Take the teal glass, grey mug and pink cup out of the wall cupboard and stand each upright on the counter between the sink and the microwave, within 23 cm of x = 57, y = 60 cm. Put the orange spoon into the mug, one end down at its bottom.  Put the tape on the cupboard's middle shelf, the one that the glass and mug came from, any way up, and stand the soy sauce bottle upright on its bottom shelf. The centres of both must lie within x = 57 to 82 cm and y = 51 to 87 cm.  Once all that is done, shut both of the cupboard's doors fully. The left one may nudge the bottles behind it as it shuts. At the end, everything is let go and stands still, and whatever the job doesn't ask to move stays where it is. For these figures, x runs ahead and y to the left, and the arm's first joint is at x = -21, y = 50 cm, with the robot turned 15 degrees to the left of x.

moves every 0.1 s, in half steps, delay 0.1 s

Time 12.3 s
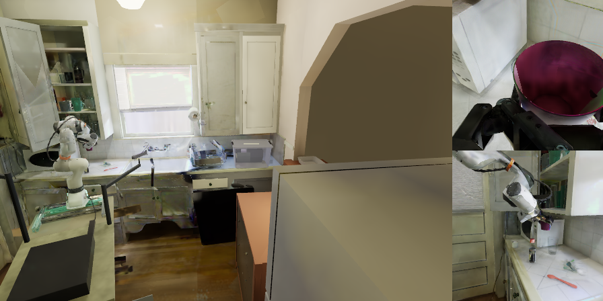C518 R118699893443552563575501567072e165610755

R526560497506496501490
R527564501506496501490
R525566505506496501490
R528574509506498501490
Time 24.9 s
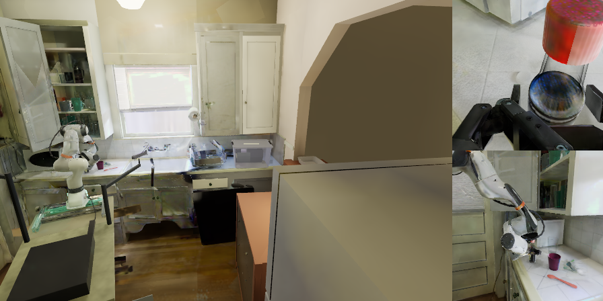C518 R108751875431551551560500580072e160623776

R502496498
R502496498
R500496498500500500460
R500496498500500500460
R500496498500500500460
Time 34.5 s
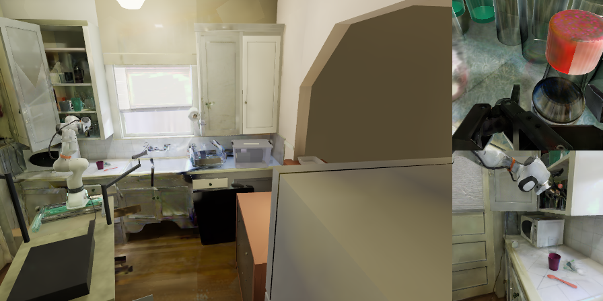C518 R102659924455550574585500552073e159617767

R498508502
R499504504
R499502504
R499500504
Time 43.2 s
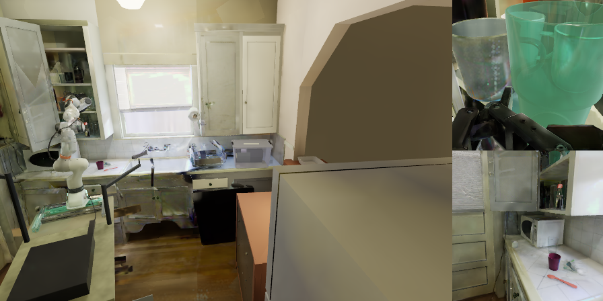C518 R093587912426523564566500575078e162613762

R500500498500500500460
R500500498500500500460
R500500498500500500460
R505484495500500500460
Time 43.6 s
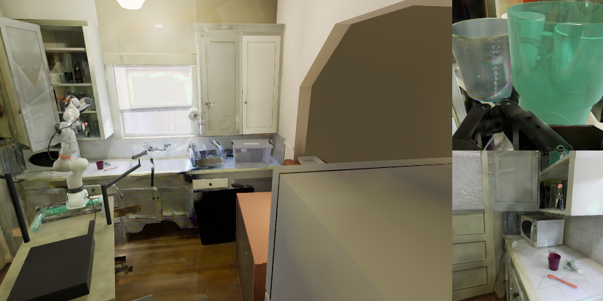C518 R093587912426523564566500575073e162613762

R510468490
R531460472
R552460453
R546474455
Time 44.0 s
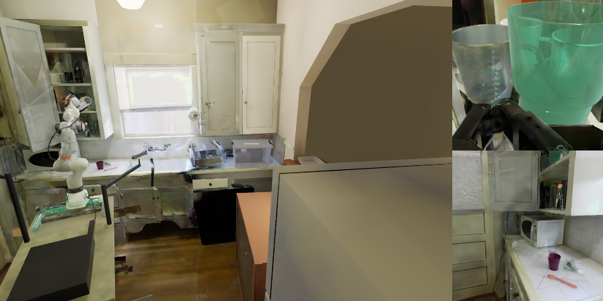C518 R095583911427521565567500574073e163612761

R553490437
R556506422496494499490
R550514421496492499490
R535536414498486498490
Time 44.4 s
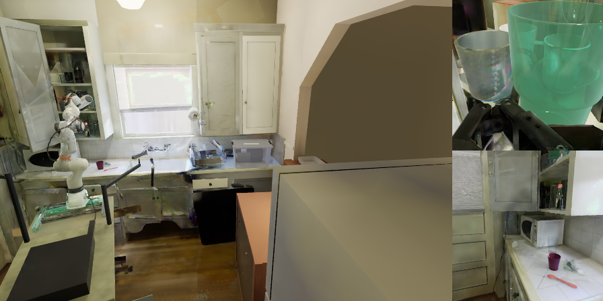C518 R102580905428522565567501574073e165609755

R515558410500482498490
R505564418500482498490
R492576424502480498490
R483580432502480498490
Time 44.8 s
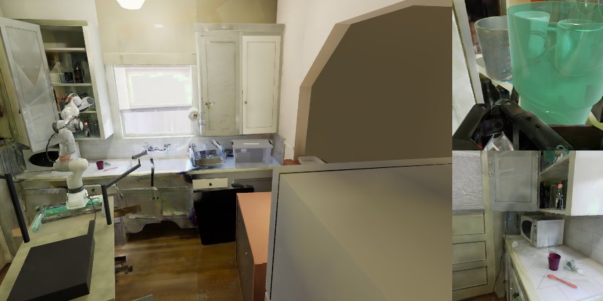C518 R102587897424523560562501578073e168606747

R475586433502478500490
R479568445502482500490
R480570449504484501490
R483574452504486501490
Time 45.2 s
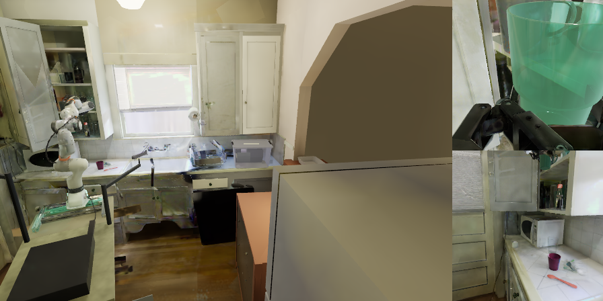C518 R099598893420525555557501582073e168605743

R481582453504486501490
R486568456504488501490
R490570459505490503490
R493572461505492503490
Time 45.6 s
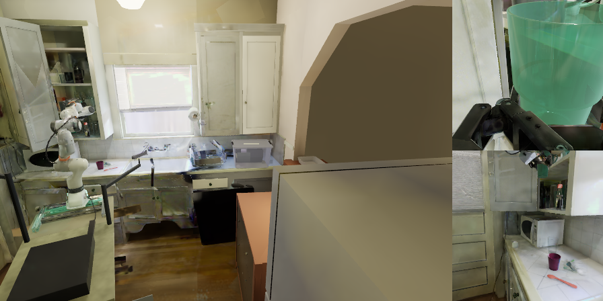C518 R096610890418525551553501585073e168605741

R495582462505492503490
R496566466505494503490
R498568468505494503490
R498570470507496503490
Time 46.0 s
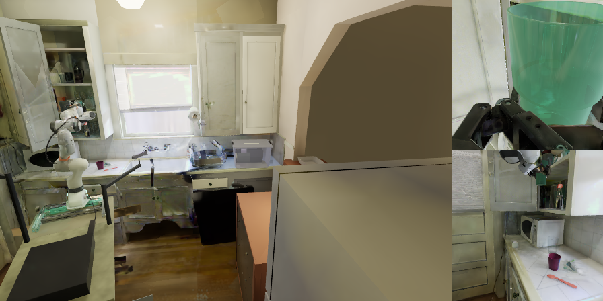C518 R094623888416525548550502586073e168605741

R501580471507496503490
R501564473507498503490
R502568477507498503490
R503570481507500503490
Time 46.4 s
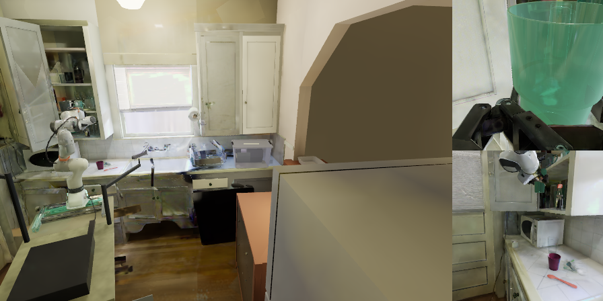C518 R093635886415525547549502587073e168605741

R501580484507500503490
R502568487
R500572492
R501574494
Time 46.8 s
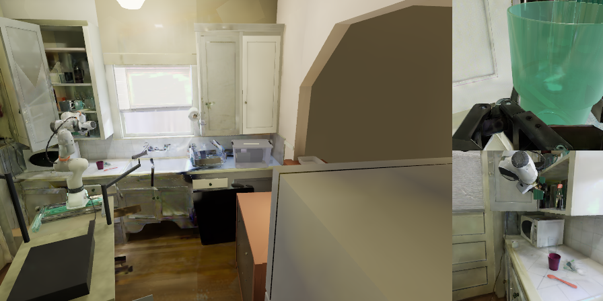C518 R093648885415525547549502587073e168605742

R499584494
R499568496
R499572496
R498572498507502503490
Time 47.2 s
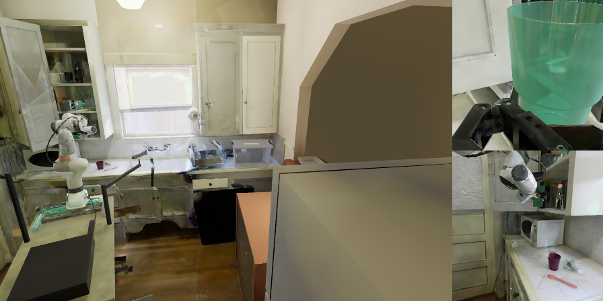C518 R092660885415525547549502587073e167606745

R496580499507502503490
R497566496507500503490
R496568499507500503490
R494570501507500503490
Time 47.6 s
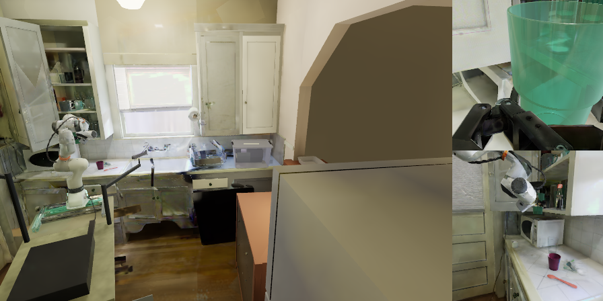C518 R092672885416525548550502587073e166607749

R492578501507500503490
R494564499507500503490
R492568501507500505490
R493570503507502505490
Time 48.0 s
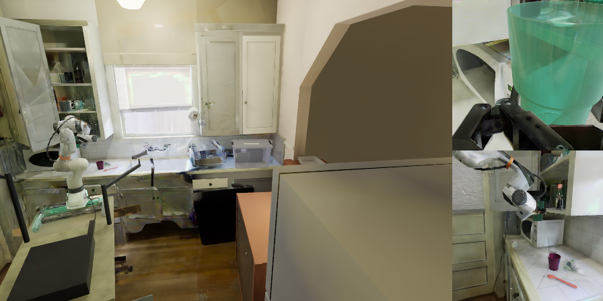C518 R091684885416526548550502587073e164609754

R491578504507502505490
R493564503507502503490
R491566506507500503490
R489566508509502502490
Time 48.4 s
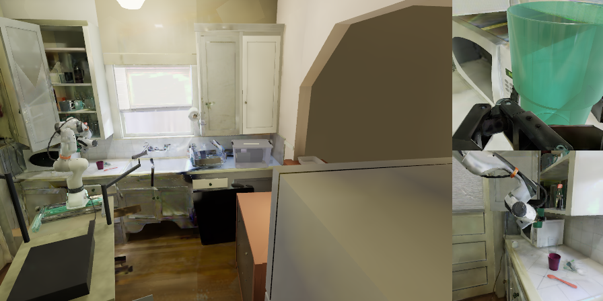C518 R090696886416526548551503586073e163612760

R488574512509502504490
R488560514509502504490
R489564518509502502490
R488568523509504502490
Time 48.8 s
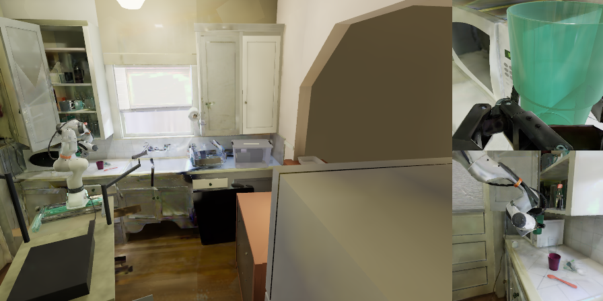C518 R089708886416526549551503586073e161616767

R486574523509504502490
R488560521509504502490
R488566523509502502490
R488568525509504502490
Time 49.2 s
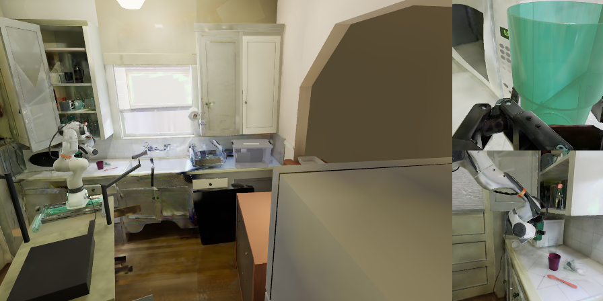C518 R087722887417526549552503585073e159622774

R486576525509504502490
R488562523511504502490
R490566520511504502490
R492566522511504502490
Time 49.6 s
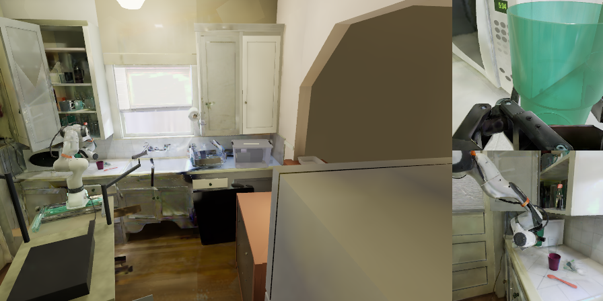C518 R086732888417526550552503585073e157627780

R494554520509502502490
R495550519508502500490
R497544519510502500490
R499536518511504502490
